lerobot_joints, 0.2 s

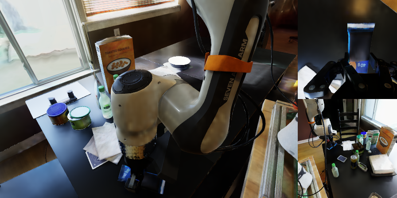R joints 28 33 10 -133 -26 165 44, 374 337 43, 2 0 -100, -33 95 0, 47. Camera 202 507 517, 48 -64 -59, -81 -58 -4
{"j1.pos": 27.9, "j2.pos": 32.9, "j3.pos": 10.4, "j4.pos": -133.2, "j5.pos": -26.0, "j6.pos": 165.4, "j7.pos": 43.9, "grip.pos": 56}

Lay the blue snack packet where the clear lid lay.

{"j1.pos": 26.8, "j2.pos": 33.2, "j3.pos": 11.5, "j4.pos": -132.8, "j5.pos": -24.9, "j6.pos": 164.0, "j7.pos": 43.0, "grip.pos": 57}
